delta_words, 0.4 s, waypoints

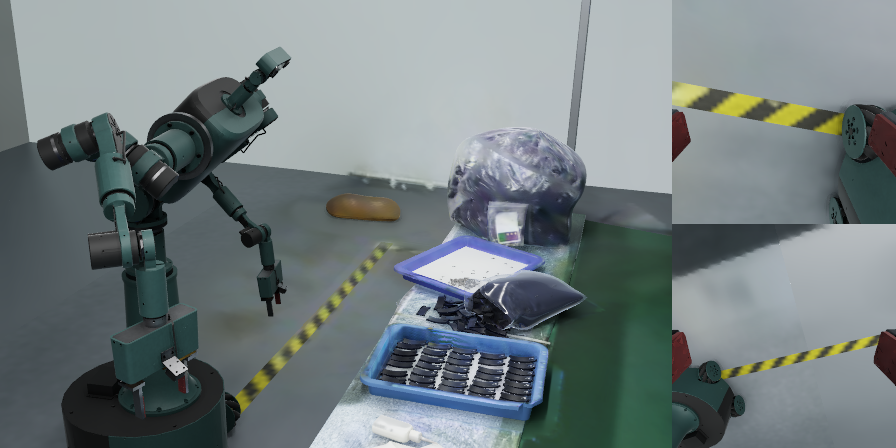R -295 736 1156, 0 100 0, -59 1 -80, 86. L -213 1198 2453, 10 99 -1, -20 1 -98, 86. Base. Camera 864, 0 34 94, 100 0 0

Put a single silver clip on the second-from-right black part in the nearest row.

R right 0 tipaway 0 L near 1 tipaway 0 B517511522
